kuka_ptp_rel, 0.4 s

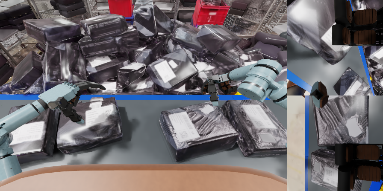R joints 158 -67 26 84 35 -78 -141, 487 -347 215, -68 -11 -73, -70 39 60, 144, tips -79 -43 124, -125 -203 92, -100 -216 87, -14 -82 62, 5 -92 53. L joints -85 -87 -124 122 -81 -72 -137, 397 243 262, -20 -30 -93, 96 -26 -13, 147, tips -81 47 121, -118 210 87, -92 222 82, -12 83 62, 8 92 53. Torso joints 353. Base. Head 0 49. Camera 60 2 723, 66 0 -75, 0 -100 0

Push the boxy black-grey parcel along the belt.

R: GRIP(144.7)
L: PTP_REL {A1 -14.38, A2 -6.32, A3 20.76, A4 -13.86, A5 3.84, A6 2.31, A7 -0.80}
L: GRIP(146.7)
L: SET_ring({ring_x 0.0, ring_y 0.4, ring_z 0.9})
SET_base({forward 0.1, left 0.0, turn_left 0.05})
